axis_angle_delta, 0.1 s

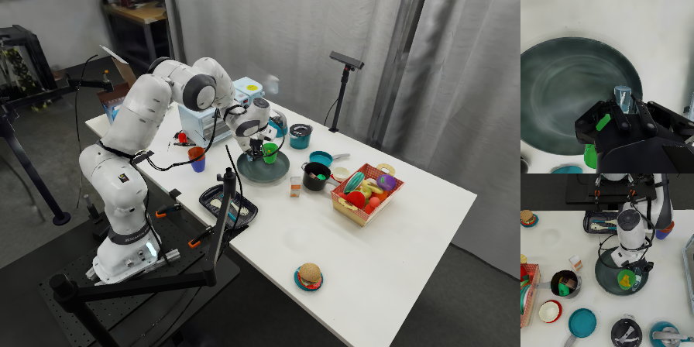R 656 93 30, 8 24 -97, 31 92 25, 34. Camera -199 -748 977, 55 51 -66, 68 -73 0

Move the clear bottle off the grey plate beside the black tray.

position: -0.3 0.0 0.1; rotation: 0.66 0.75 0.04 0.5; gripper: 0.0
